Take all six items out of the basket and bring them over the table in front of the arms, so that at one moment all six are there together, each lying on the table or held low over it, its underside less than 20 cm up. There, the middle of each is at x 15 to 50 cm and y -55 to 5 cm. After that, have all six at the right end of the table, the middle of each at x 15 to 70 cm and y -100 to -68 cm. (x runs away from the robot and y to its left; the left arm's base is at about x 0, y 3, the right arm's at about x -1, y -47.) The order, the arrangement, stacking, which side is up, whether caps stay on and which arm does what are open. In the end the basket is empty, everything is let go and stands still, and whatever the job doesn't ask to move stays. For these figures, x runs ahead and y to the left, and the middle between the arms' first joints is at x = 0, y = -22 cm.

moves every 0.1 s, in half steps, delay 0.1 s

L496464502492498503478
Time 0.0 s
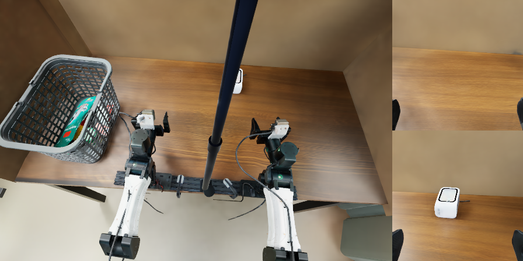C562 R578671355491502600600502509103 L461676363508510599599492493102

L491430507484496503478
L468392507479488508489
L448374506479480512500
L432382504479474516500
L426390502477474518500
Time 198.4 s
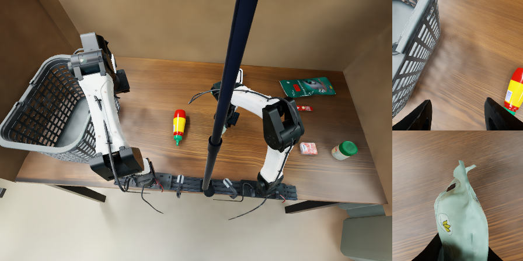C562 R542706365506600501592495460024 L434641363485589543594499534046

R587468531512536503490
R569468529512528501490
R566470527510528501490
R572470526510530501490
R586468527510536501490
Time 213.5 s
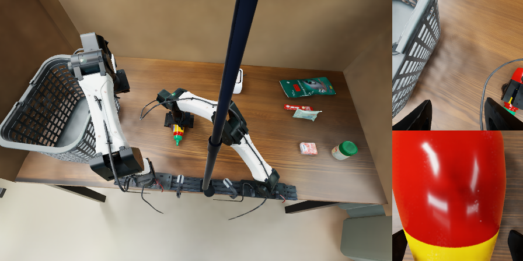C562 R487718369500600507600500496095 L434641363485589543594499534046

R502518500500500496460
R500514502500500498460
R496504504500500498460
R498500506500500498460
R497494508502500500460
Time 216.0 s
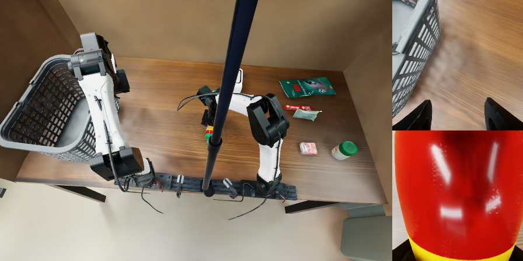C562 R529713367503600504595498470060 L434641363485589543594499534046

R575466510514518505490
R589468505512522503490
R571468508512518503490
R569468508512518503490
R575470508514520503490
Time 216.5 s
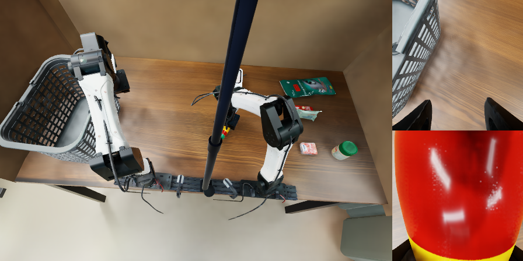C562 R544712367504600503591498458060 L434641363485589543594499534046

R591472505512524503490
R571472506512520501490
R569472504512520501490
R577474504512522501490
R593474503512526501490
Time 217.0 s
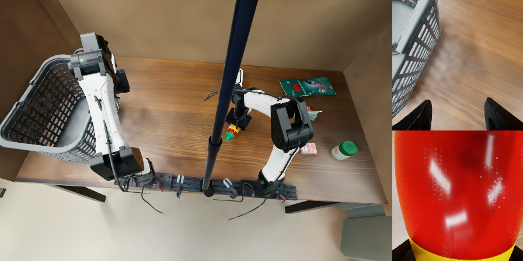C562 R558712367504600503584498446060 L434641363485589543594499534046

R573474506514522499490
R568474502512520499490
R576474502512522499490
R592474501512528497490
R574476500512522497490
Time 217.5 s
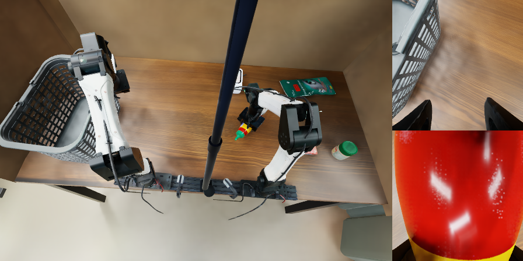C562 R573711367504600503574499433060 L434641363485589543594499534046

R572476498512522497490
R580476498512524495490
R594474496510530495490
R572476498510522495490
R572474498510520495490
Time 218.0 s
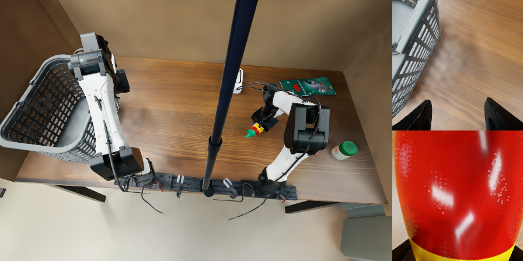C562 R588711366504600502560499420060 L434641363485589543594499534046

R580474500510522495490
R596472502509528493490
R575472508511522493490
R575472512509520493490
R581478507507522493490
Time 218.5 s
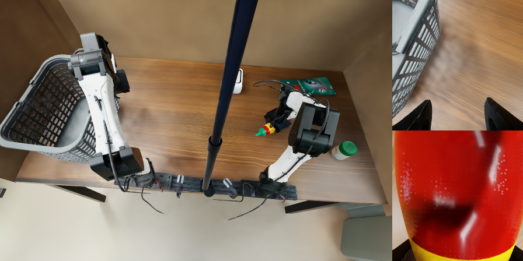C562 R602709365505600503546500411060 L434641363485589543594499534046

R599478506505528494490
R577482504505522494490
R577482504505520494490
R583480503504520494490
R599480504504524494490
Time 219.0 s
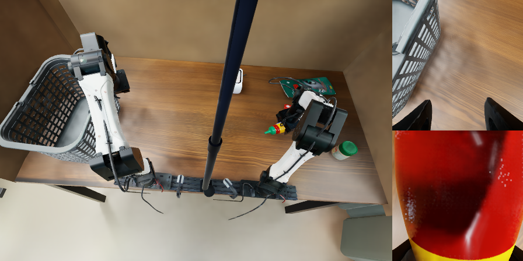C562 R615709365506600502533500406060 L434641363485589543594499534046

R581480503505520494490
R578480502505518494490
R582480499504518494490
R598480502504522494490
R578480500504518494490
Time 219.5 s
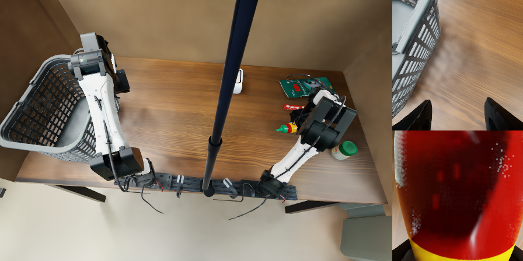C562 R631709365505600500519499402060 L434641363485589543594499534046

R578480500504518494490
R584478499504518494490
R600478500504520494490
R580478498504516494490
R578482496504514494490
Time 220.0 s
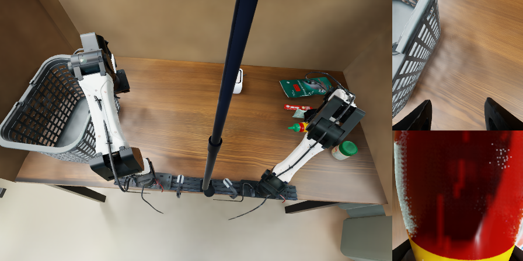C562 R646708365505600499507499400060 L434641363485589543594499534046

R582482497504514494490
R592484499504516494490
R580484494504514494490
R556498495504510494490
R536508499504506494490
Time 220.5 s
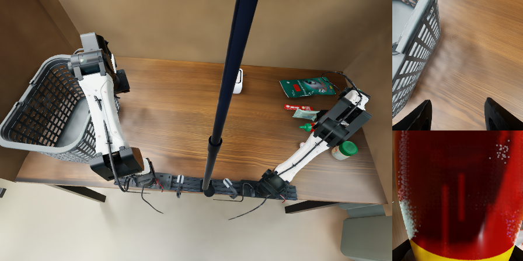C562 R661710364504600498497498400060 L434641363485589543594499534046

R526514500504504494490
R526512500503504492490
R524508496503504492490
R519508492502504494490
R517510489
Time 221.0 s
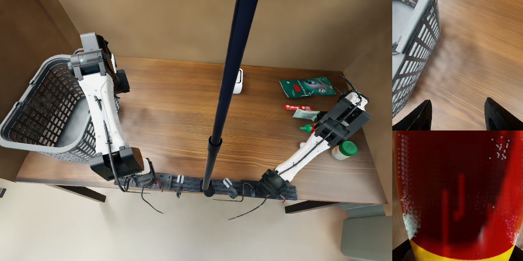C562 R662714365505600499497499400060 L434641363485589543594499534046

R515514487
R517514487
R515512485
R511506485
R509502485
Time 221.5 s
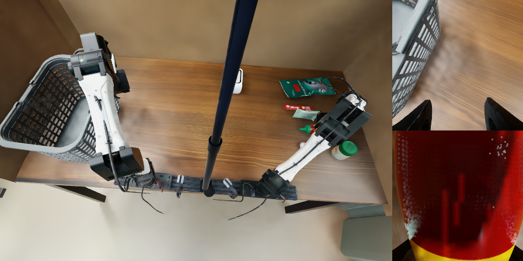C562 R664717365505600499496499400060 L434641363485589543594499534046

R509498485
R509498485
R509498485
R511496487
R509492489
R507490493
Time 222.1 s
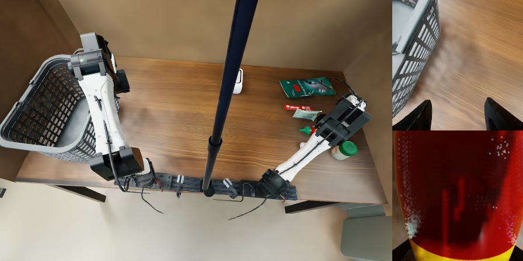C562 R664718364505600499495499400060 L434641363485589543594499534046

R506490498
R504488500
R506486502
R504486502
R504486502
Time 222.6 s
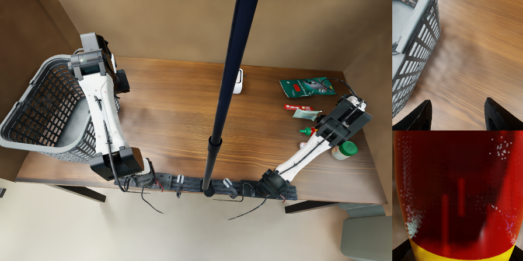C562 R664719363505600498495498400060 L434641363485589543594499534046

R504488502
R504488502
R502488504
R502488502
R502492502
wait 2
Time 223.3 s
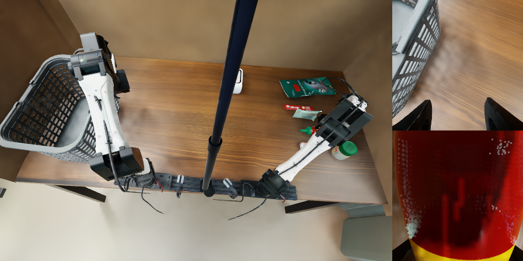C562 R665717363507600498495499400060 L434641363485589543594499534046

hold
hold
R500502500500502502519
R500500500500502502519
R500498502500502500516
R502500504
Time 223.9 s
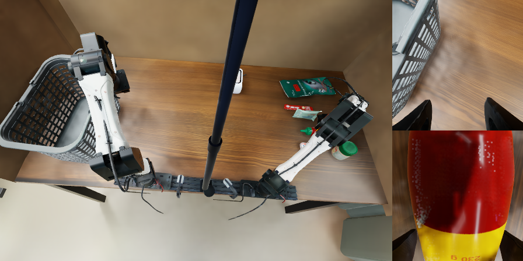C562 R665716363507600499495499400078 L434641363485589543594499534046

R502464506
R507426509
R484400519504494502500
R458392525508488499500
R430418526508484501500
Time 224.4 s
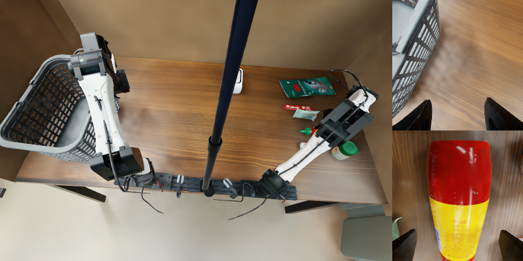C562 R665703363507600498495499400078 L434641363485589543594499534046

R417446535508480503500
R404474530505478510500
R417504515499482514500
R415514511497482516500
R407512512497480514500
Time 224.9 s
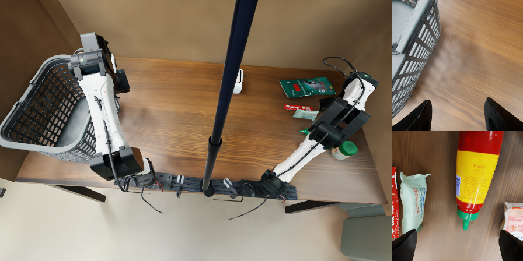C562 R653689368511599506506505400078 L434641363485589543594499534046

R395506515497476514500
R411506515499478512500
R413510513497478512500
R406516510495478512500
R397518512495474512500
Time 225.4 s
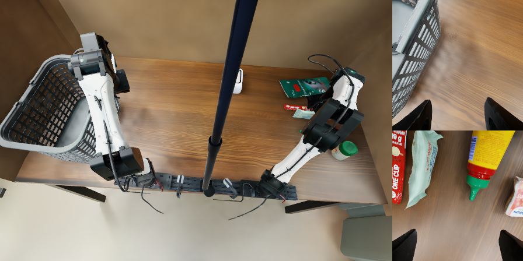C562 R638686370508599508519506402078 L434641363485589543594499534046

R415518511495478510500
R417518511497478510500
R410522509495476510500
R399522512495472510500
R417520513495476510500
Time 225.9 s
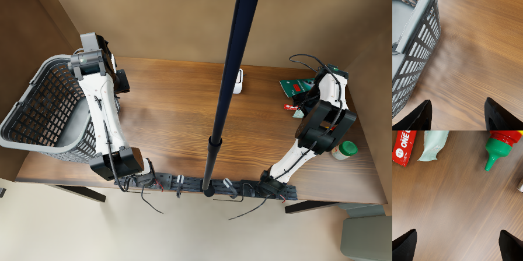C562 R622685372506599508534505406078 L434641363485589543594499534046

R419522511495476508500
R412524509495474508500
R398526510495470508500
R418524509495476508500
R418524507493476507500
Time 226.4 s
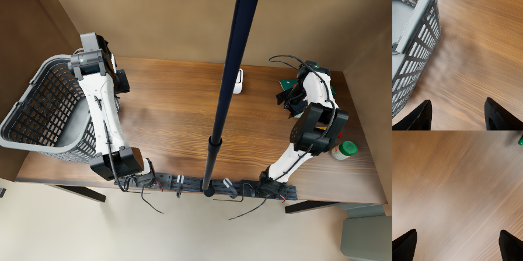C562 R606685375504599510549506413078 L434641363485589543594499534046

R412526507493474507500
R400526508493470507500
R420524504495476506500
R424524504494476504500
R416526505494474504500
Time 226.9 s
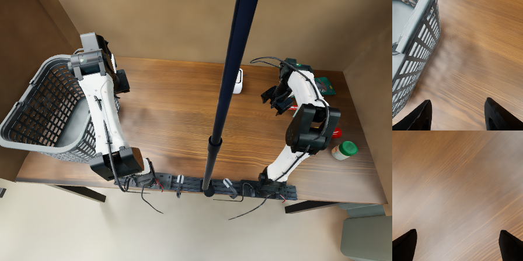C562 R592685378503599511563507423078 L434641363485589543594499534046

R402526506494470504500
R422528502492476505500
R424528502492478505500
R418530507494476504500
R408532509494472504500
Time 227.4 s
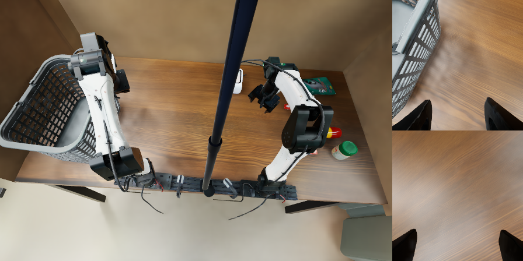C562 R577685380501599514575509435078 L434641363485589543594499534046

R420534506492476503500
R432534507492480503500
R441536511492484503500
R445536513492486503500
R451536512492488503500
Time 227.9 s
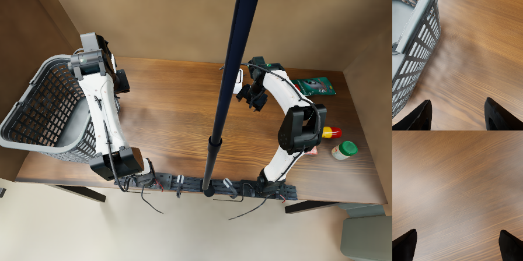C562 R565685381498599516583511446078 L434641363485589543594499534046

R457534514492490503500
R461534511492490503500
R465534511492492503500
R465534509492492503500
R465534509492492503500
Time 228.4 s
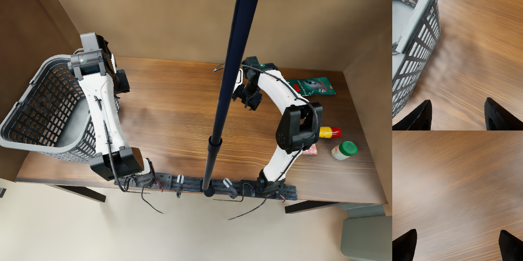C562 R559685383497598518586512451078 L434641363485589543594499534046

R463534509490490503500
R470534506490492501500
R474534506490494501500
R480534504490496501500
R482534503490496501500
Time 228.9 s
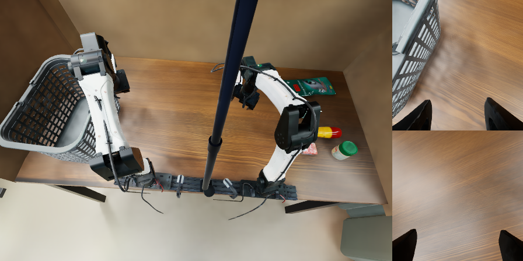C562 R557686383496598519587513453078 L434641363485589543594499534046

R482534503490496501500
R482534503490496501500
R484530503490496503500
R488518501494498502500
R492506501
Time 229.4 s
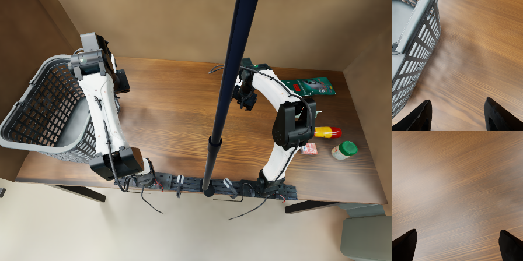C562 R556689384496599515588510453078 L434641363485589543594499534046

R496498500
hold
hold
hold
hold
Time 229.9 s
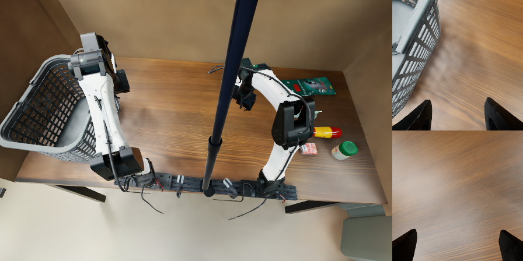C562 R555690384495599515588511454078 L434641363485589543594499534046

hold
hold
hold
hold
hold
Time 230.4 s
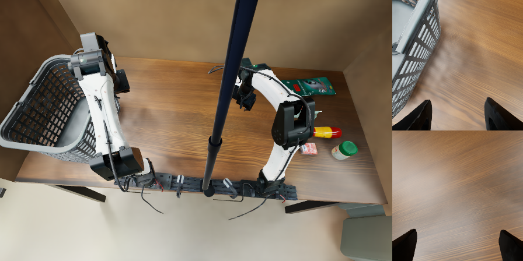C562 R555690384495599515588511454078 L434641363485589543594499534046

hold
hold
hold
hold
hold
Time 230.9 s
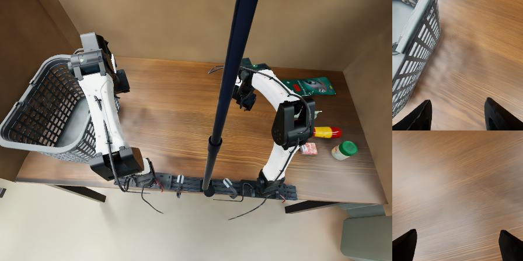C562 R555690384495599515588511454078 L434641363485589543594499534046

done
